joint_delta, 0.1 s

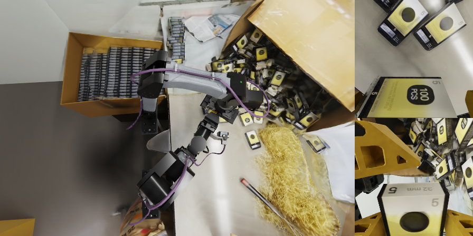R joints 42 108 29 78 -12 90, 303 133 145, 59 81 -3, -2 -2 -100, 50. L joints -10 100 86 -77 -1 -64, 311 140 152, 0 1 -100, 82 -58 -1, 93. Camera 130 -54 837, 2 25 -97, 100 -6 0

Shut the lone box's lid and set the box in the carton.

R498498501500489500497 L502498500495507498501
